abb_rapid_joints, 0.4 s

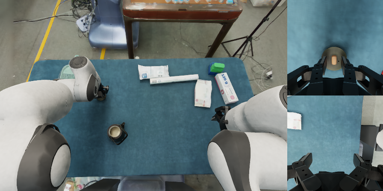R joints 0 -41 0 -153 -1 112 45, 331 -254 313, 1 -1 -100, -100 -1 -1, 85. L joints -2 27 4 -122 -4 149 132, 571 268 41, 0 0 -100, -13 99 0, 30. Camera 234 4 876, 38 1 -93, 4 -100 0
T_ROB_R: MoveAbsJ [-0.1,-41.1,0.3,-152.8,-0.6,112.3,44.6], vmax, fine, tool0;
T_ROB_R: g_MoveTo 84.9;
T_ROB_L: MoveAbsJ [-2.5,27.2,4.3,-122.4,-3.5,149.4,131.5], vmax, fine, tool0;
T_ROB_L: g_MoveTo 30.3;

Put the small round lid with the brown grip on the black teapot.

T_ROB_L: MoveAbsJ [-2.2,28.2,4.1,-122.1,-3.7,150.2,131.8], vmax, fine, tool0;
T_ROB_L: g_MoveTo 30.2;
